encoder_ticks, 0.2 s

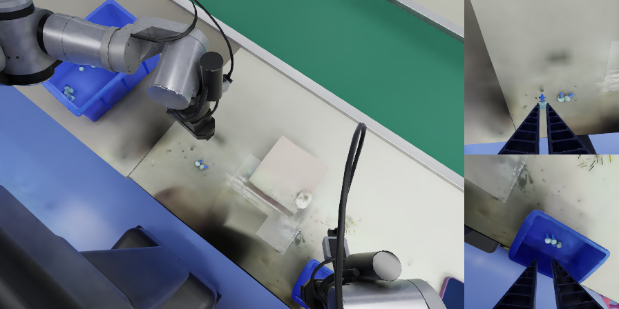R joints -28 -90 50 -119 -72 64 -83, 233 -380 85, -1 -1 -100, 58 -81 0, 22. L joints -63 33 -60 -90 63 91 29, 347 67 82, 0 0 -100, -9 -100 0, 11. Camera 196 -163 772, 23 17 -96, 61 -79 0
1725,1026,2616,692,1226,2781,1108,22,1330,2425,1370,1022,2767,3082,2373,11

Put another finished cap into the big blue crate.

1653,1127,2631,641,1281,2890,1144,23,1337,2504,1401,979,2801,3093,2409,4
